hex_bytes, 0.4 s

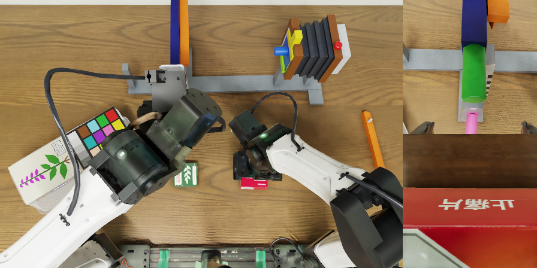R 142 865 192, 1 100 -2, 100 -1 -3, 68. L -47 582 263, 0 65 76, 100 -4 3, 41. Camera 890, 1 94 33, 100 -1 0

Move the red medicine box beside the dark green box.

7F68008527F78007F950C800800800800800800946
